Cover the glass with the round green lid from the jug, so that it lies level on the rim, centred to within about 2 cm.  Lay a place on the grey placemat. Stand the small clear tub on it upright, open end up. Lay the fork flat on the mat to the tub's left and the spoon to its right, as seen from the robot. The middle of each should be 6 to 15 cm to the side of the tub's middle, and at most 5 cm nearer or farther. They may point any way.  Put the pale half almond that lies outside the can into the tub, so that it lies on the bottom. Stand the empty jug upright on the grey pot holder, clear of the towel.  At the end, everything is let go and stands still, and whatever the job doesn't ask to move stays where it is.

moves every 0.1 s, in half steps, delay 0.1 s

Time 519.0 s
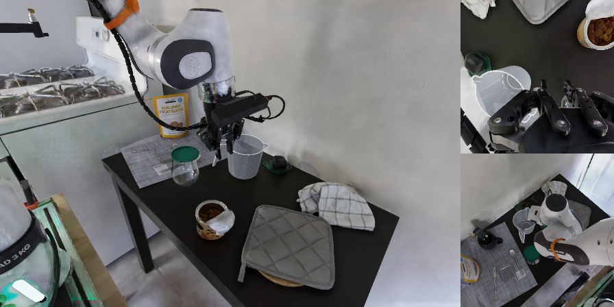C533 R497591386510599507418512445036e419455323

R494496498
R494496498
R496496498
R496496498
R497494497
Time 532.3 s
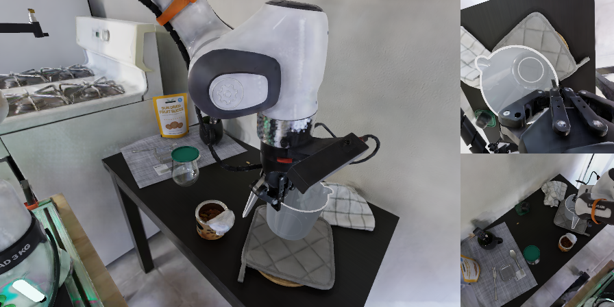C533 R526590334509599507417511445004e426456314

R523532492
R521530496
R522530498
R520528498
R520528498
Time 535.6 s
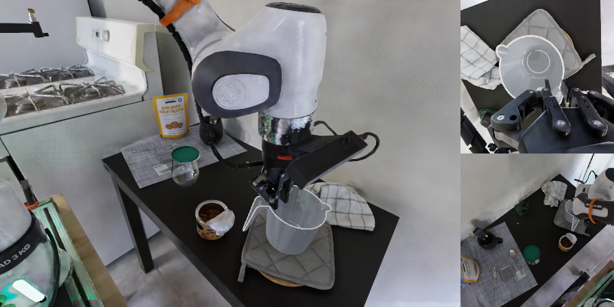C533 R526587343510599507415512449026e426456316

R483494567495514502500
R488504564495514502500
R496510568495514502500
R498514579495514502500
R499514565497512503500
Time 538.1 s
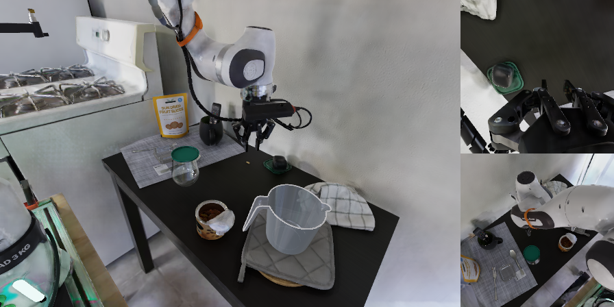C533 R519602413501600502402501480035e446473342

R505538593495518502500
R507540577496516500500
R510558558496512498500
R513572542496510498500
R514560523496508498500
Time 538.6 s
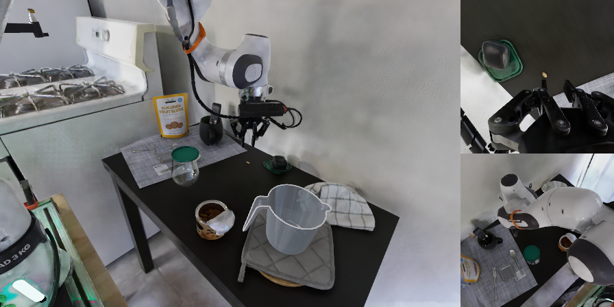C533 R517609427499600500401499487035e450481350

R516562513497506497500
R518558508500504496500
R517546505500504494500
R516544504500504494500
R516538502500504494500
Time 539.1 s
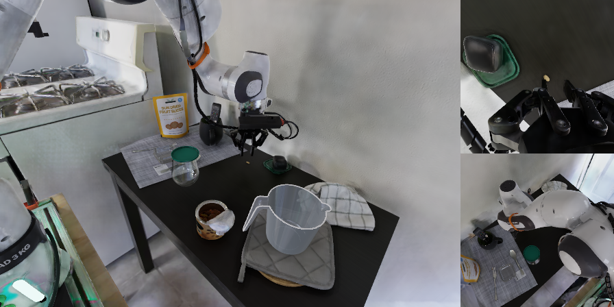C533 R517620428497600500401497487035e454488354

R516534504500504494500
R516530504500504494500
R514526504500504494500
R514522504500504494500
R512518503500506494500
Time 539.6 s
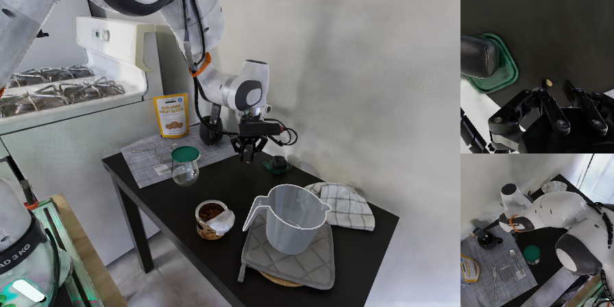C533 R517625428497600500401497487035e455491355

R512514503500506494500
R512512503500504494500
R512510503499504493500
R512508503499504493500
R512508503500504496500
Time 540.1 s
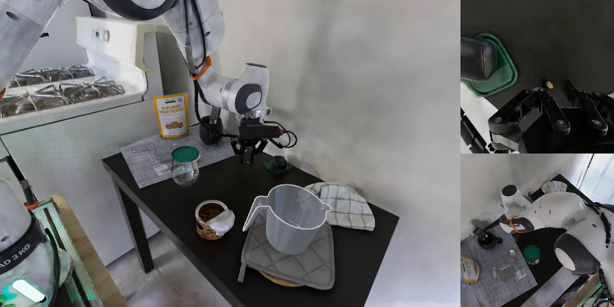C533 R517627428498600500401498487035e456492356

R512508503500504496500
R512510503500504496500
R511510500500504496500
R511508500500504496500
R511506500500504494500
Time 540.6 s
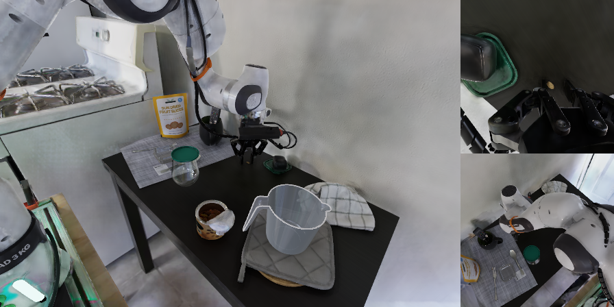C533 R518628428498600499401498488035e456493356

R511504500500504494500
R510504502500504494500
R510504502500504496500
R508504501
R506502500
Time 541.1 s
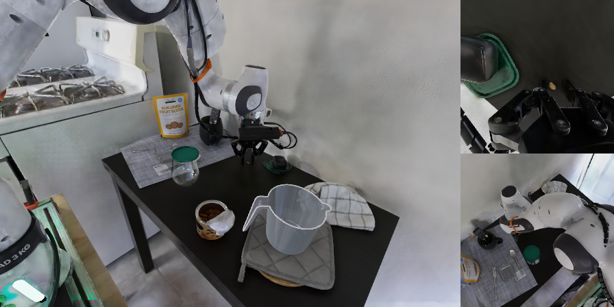C533 R519628428499600499401499489035e456493356

R504502502
hold
hold
hold
R500502500500500500465
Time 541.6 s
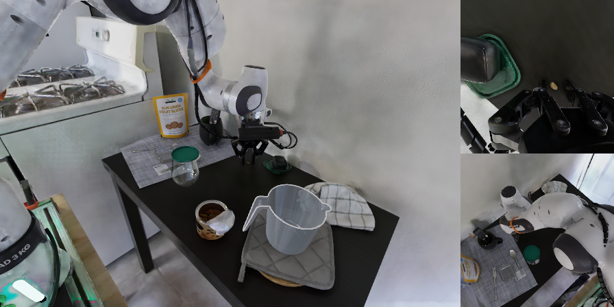C533 R519628429500600499401500489033e456493356

R500502500500500500465
R499502497500500500468
R499504497500500500478
R497504497500500500488
R497504497500500500489
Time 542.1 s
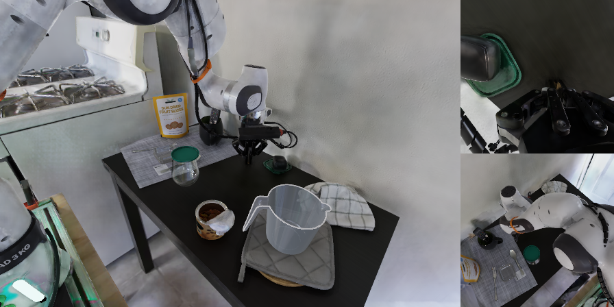C533 R519628429500600499401500489011e456492356

R497504497500500500488
R497504497500500500488
R497504497
R497504497
R497504497
R497504497
R497488497
R495474496
R490448494
R485422489
R478394486
R467376480
R466398477
R468428478
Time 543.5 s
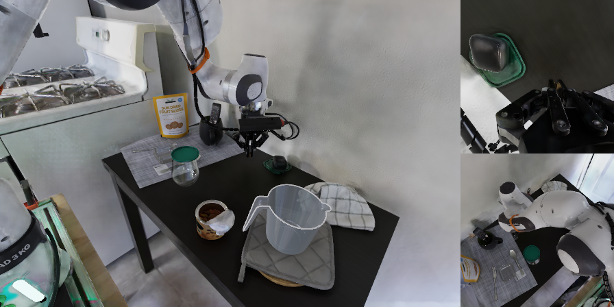C533 R519616429502600501401502489011e454488354

R472456480
R475474481498500506490
R478480485
R481478488
R484476491
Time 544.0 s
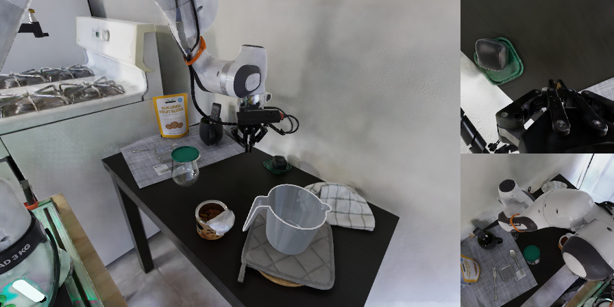C533 R517613427501600499401501489011e451483351

R487478495
R490486498
R496496500
R500502500
R502506501
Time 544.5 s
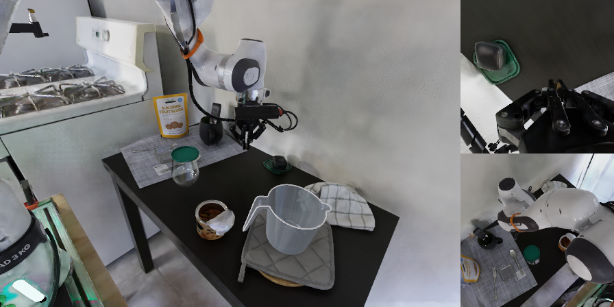C533 R515610427500600499401500490011e450481350

R504506502
R503504503
R505504504
R505504504
R505504504
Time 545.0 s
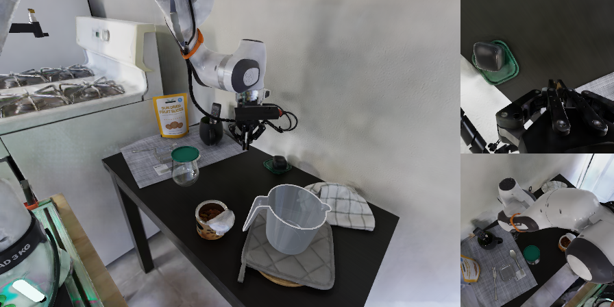C533 R515610426500600499401500489011e450481350

R505504504
R505504504
R505504504
R505504504
R505502504
R505502504
R505500504
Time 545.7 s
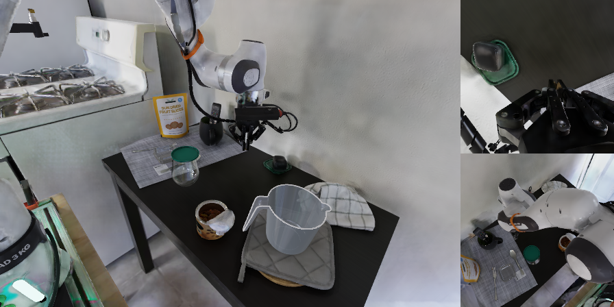C533 R515611427500600499401500489011e450481350

R503500503
hold
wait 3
R476498501
R451498504
R422496505
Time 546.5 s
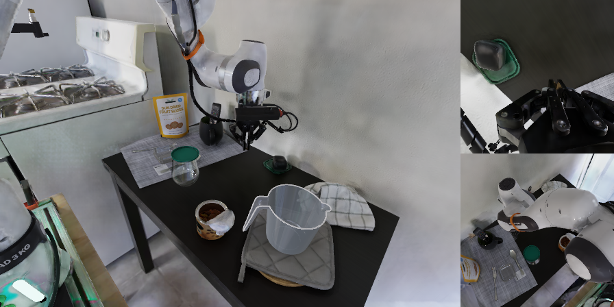C533 R514611428500600500401500488011e449481351

R397492503
R386484498
R406480491
R408476486
R407478483499506497490
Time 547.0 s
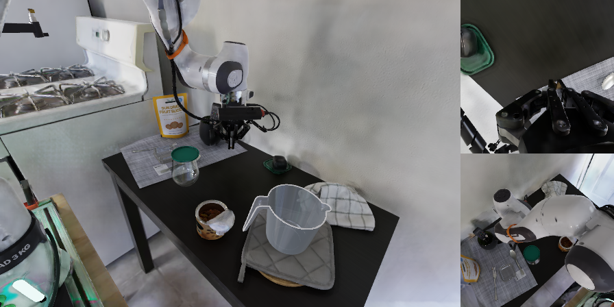C533 R498612431499600500401499487011e445477351

R398480486499506497490
R413482486499506497490
R408480486497504497490
R407480485497504497490
R398480486498504495490
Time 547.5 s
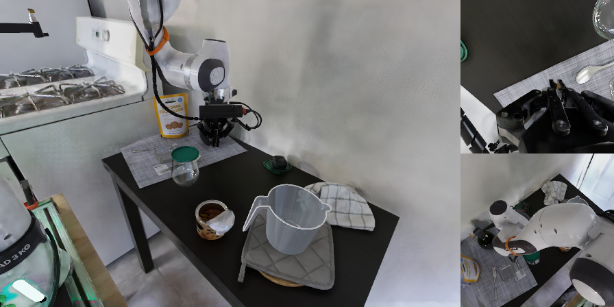C533 R485611432498600500401498487011e439473350

R415480485498504495490
R414480484498504495490
R412480483498504495490
R403480484500504496490
R420482484500504496490
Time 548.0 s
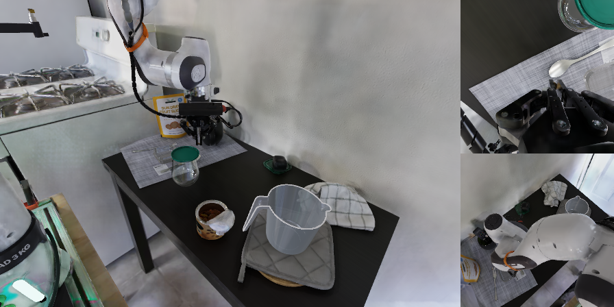C533 R469610433498600500401498487011e433470350

R418482483498504495490
R415480485498504495490
R404480486499504493490
R426482485499504493490
R425490482499504493490
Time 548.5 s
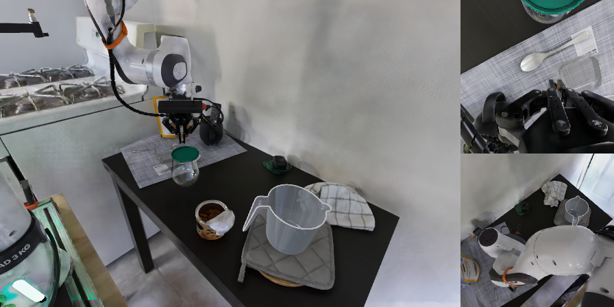C533 R453609435497600500401497488011e428467350

R425500482499504493490
R431502482500504494490
R446524484500502496490
R464538483500502496490
R480540485498504495490
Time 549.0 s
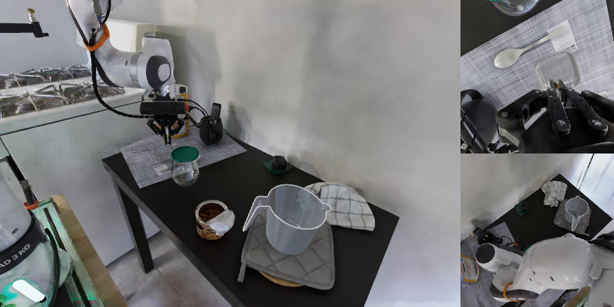C533 R442613434498600500401498488011e425467351

R490546487498504495490
R495544491500504496490
R497540492
R499532493
R498526495
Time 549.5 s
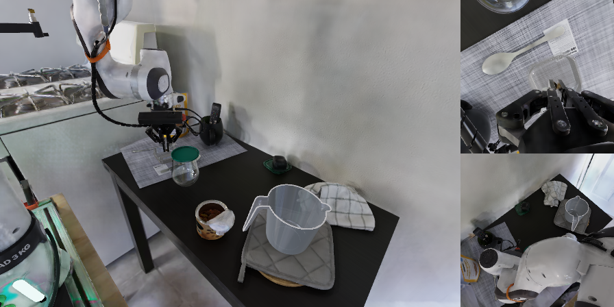C533 R441620433498600500401498488011e427470355

R498522495
R499520497
R499518497
R498516499
R500514500
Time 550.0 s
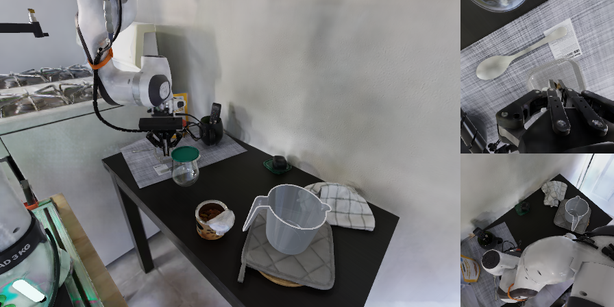C533 R441624433498600500401498488011e428472357

R500508500498502495514
R500504500498502495509
R500502500500502496509
hold
hold
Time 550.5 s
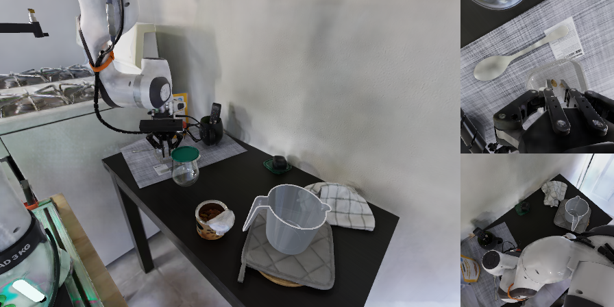C533 R441625433498600500401498488020e428473357

hold
hold
hold
hold
hold
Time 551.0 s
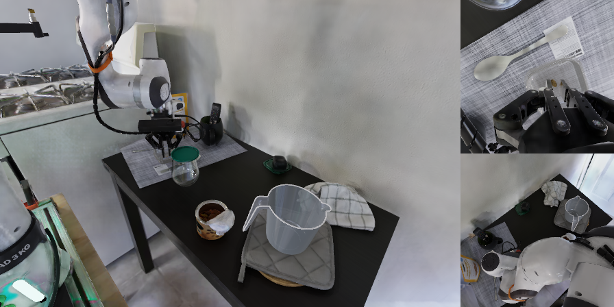C533 R441625433500600500401500489020e428472357

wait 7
R499480497
R498460499
R499422497
R498388495
R496360488497500501522
R498346484496498500522
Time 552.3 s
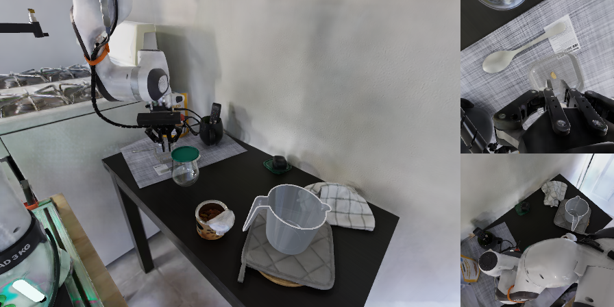C533 R441615435501600501400501490023e424468352

R498344480496498500537
R494346478497496503528
R492392477497496503519
R494436478497496503509
R493474480496496505500
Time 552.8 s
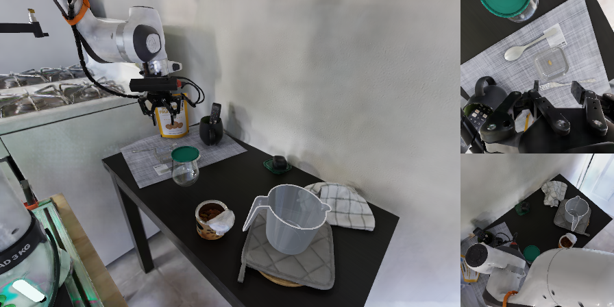C533 R442590435503600501400503491060e417459340

R492496482495496507500
R493500486495496507500
R494498489497496507500
R494496493
R497494497
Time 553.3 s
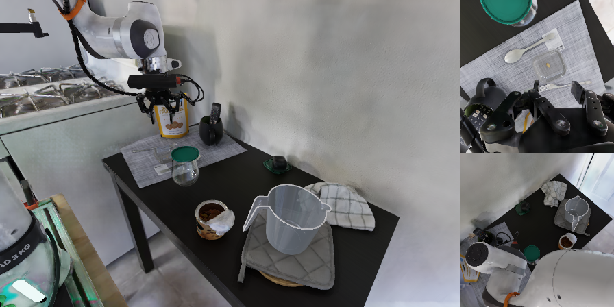C533 R441591433500600500401500489060e415458338

R498494499
R499494502
R499494502
R501496503
hold
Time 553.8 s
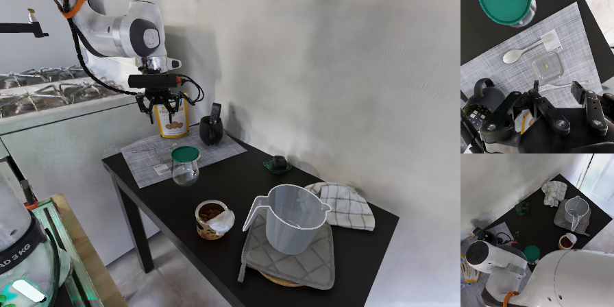C533 R441590432500600500401500489060e415458337

hold
hold
hold
hold
hold
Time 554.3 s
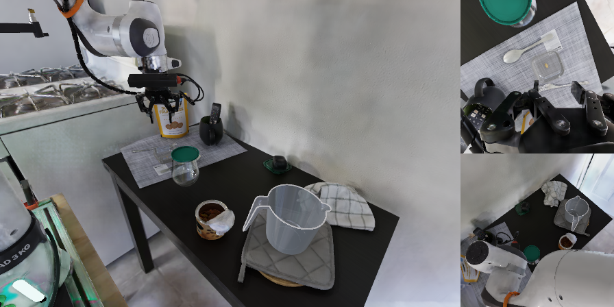C533 R441590433500600500401500489060e415458337

hold
hold
hold
hold
hold
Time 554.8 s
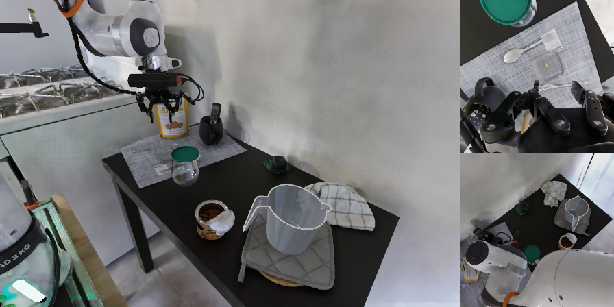C533 R441590433500600500401500489060e415458337

hold
hold
hold
hold
hold
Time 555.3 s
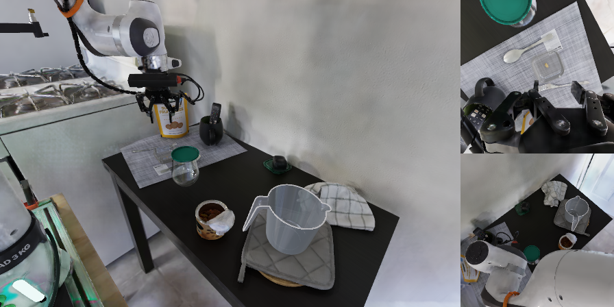C533 R441590433500600500401500489060e415458337

done
